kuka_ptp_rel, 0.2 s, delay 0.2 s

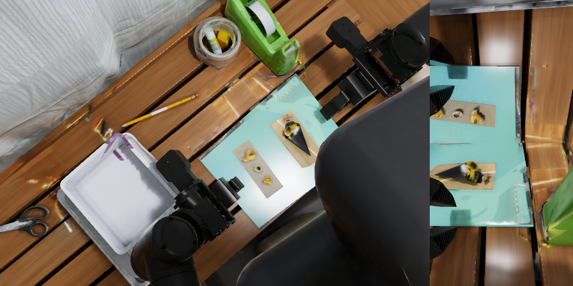R joints 10 -23 5 -97 -37 80 12, 207 -213 38, -3 42 -91, 6 -91 -42, 26. L joints 18 14 -15 -101 68 62 39, 180 69 37, 5 -34 -94, 12 -93 34, 26. Camera 132 139 1190, 13 -9 -99, -55 -84 0

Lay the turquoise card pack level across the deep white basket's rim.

R: PTP_REL {A1 -0.29, A2 -0.08, A3 0.68, A4 1.23, A5 0.41, A6 -1.13, A7 0.52}
R: GRIP(26.0)
L: PTP_REL {A1 -1.03, A2 1.37, A3 -2.11, A4 1.58, A5 0.78, A6 -2.19, A7 -0.57}
L: GRIP(25.8)
